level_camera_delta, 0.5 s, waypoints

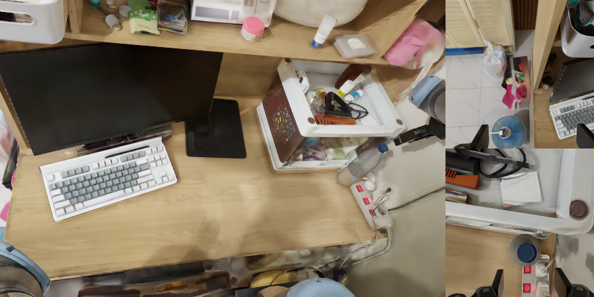R 736 639 557, -9 96 25, 94 0 33, 56. L -416 321 315, -10 87 48, 98 1 18, 88. Camera 947, 20 81 55, 97 -24 0

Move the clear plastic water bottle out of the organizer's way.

R496562514500500500501
